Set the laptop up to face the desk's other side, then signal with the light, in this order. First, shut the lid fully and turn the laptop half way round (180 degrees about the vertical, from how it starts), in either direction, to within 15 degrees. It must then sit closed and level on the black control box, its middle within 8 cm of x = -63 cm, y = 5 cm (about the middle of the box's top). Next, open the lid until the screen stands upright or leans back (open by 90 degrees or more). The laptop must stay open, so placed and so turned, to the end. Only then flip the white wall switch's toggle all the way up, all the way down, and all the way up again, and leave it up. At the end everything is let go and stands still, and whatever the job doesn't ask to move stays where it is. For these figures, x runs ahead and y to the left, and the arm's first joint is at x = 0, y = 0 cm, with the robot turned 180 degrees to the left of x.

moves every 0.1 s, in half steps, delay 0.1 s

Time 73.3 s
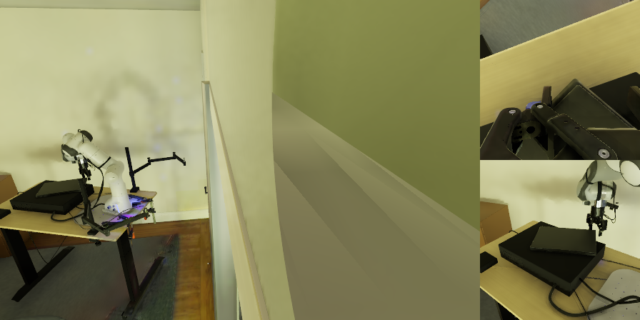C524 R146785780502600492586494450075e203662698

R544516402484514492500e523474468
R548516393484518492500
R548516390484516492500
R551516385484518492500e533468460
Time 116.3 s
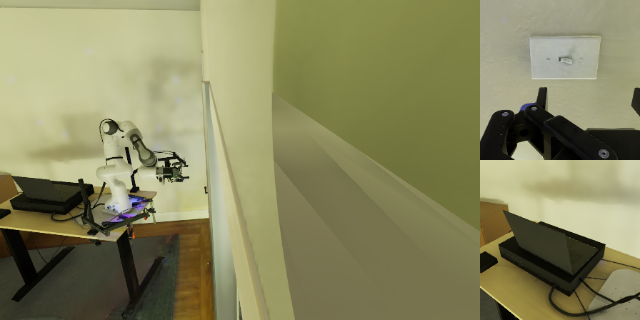C524 R413702659600500508500400500083e271641720

hold
hold
R504504498
R502504497
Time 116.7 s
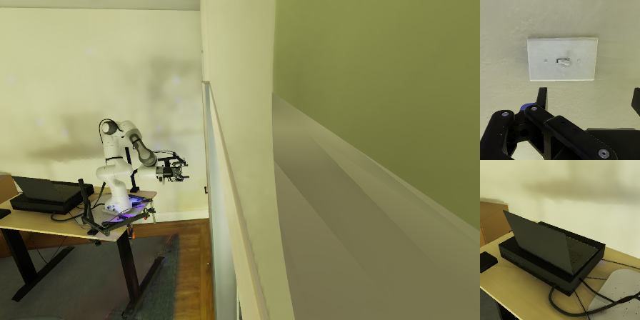C524 R413701660600499508500400499083e270641719

R502502497
hold
hold
hold
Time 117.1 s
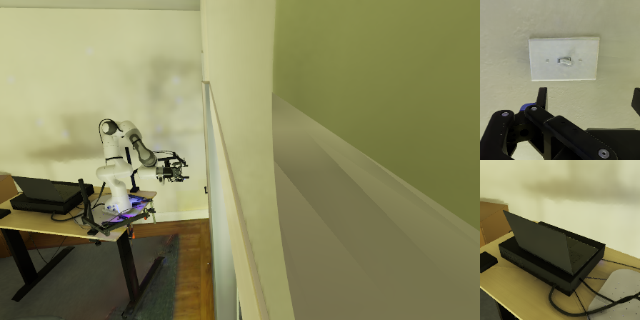C524 R413702660600500508500400499083e270641719

hold
hold
hold
hold
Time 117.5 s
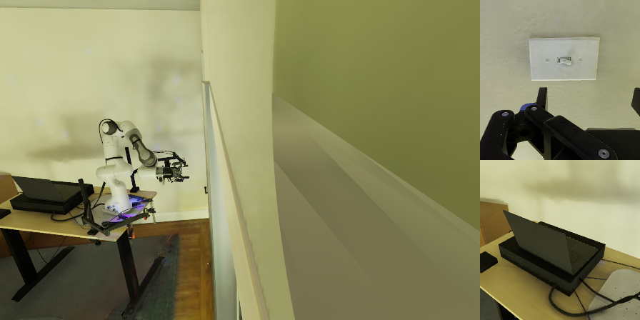C524 R413702660600500508500400500083e270641719

hold
hold
hold
hold
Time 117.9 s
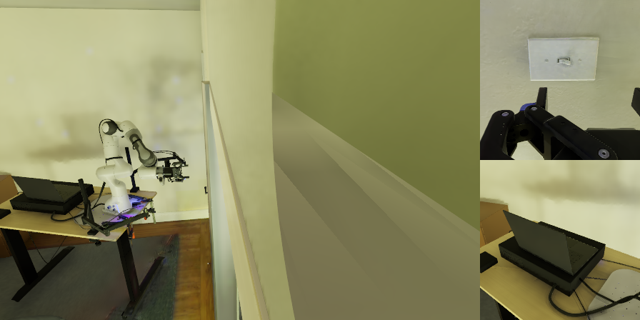C524 R413701660600499508500400500083e270641719

hold
hold
hold
hold
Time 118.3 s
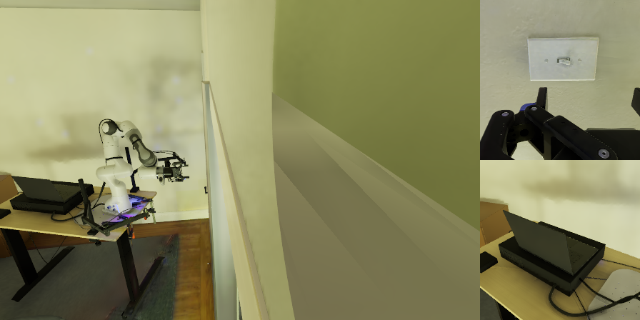C524 R413701660600499508499400500083e270641719

done
